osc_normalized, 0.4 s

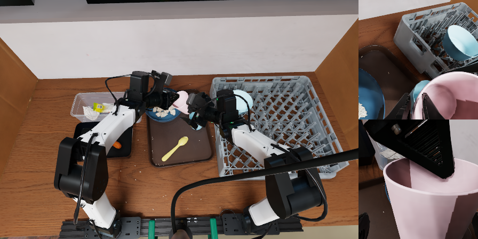R 415 -39 196, 54 74 -39, 84 -45 31, 91. L 459 7 219, 46 -76 -47, -64 -64 42, 10. Camera -13 2 849, 50 -1 -87, -3 -100 -1

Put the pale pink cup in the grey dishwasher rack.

[0.021, 0.028, -0.019, -0.004, -0.001, 0.007, -1.00, 0.000, 0.000, 0.000, 0.000, 0.000, 0.000, 1.00]
